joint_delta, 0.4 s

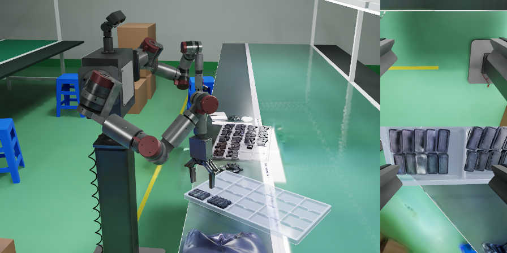R joints 154 -55 -109 -82 48 132 -25, 412 -382 75, 6 -5 -100, 83 -56 7, 81. L joints 35 48 -65 -113 -79 129 -67, 322 460 134, 1 -3 -100, 1 -100 3, 83. Camera 518 -1835 856, -10 93 -34, 99 11 0

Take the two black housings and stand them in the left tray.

R445504512537523453481502
